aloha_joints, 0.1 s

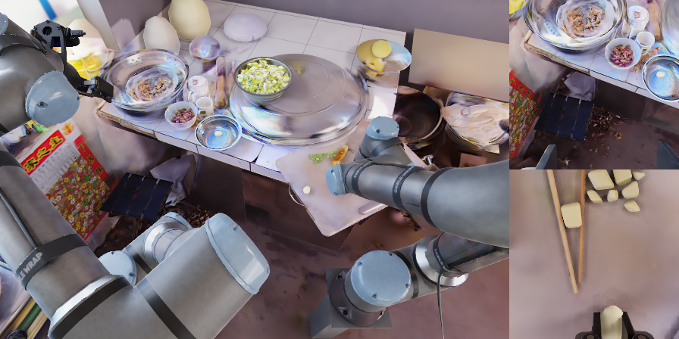R joints -76 -86 -143 -40 90 52, 349 -362 39, 0 0 -100, -62 -79 0, 21. L joints -44 -53 -110 -86 70 42, 372 376 435, 47 0 -88, 1 -100 0, 88. Camera -193 -28 940, 57 1 -82, 0 -100 -1
[-0.763, -0.932, -1.921, -1.504, 1.225, 0.735, 1.00, -1.324, -1.508, -2.504, -0.700, 1.572, 0.905, 0.24]

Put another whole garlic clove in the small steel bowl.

[-0.763, -0.932, -1.921, -1.504, 1.225, 0.735, 1.00, -1.324, -1.451, -2.478, -0.781, 1.572, 0.905, 0.00]
